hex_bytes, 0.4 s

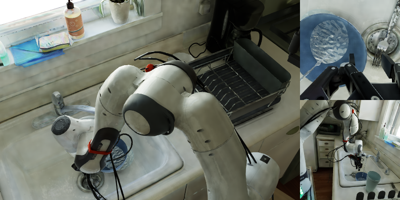R -231 1143 681, 16 97 18, -66 24 -72, 47. Camera 1071, 0 74 67, 100 0 0

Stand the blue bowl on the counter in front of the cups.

80D7F487E7FF82F7D9769
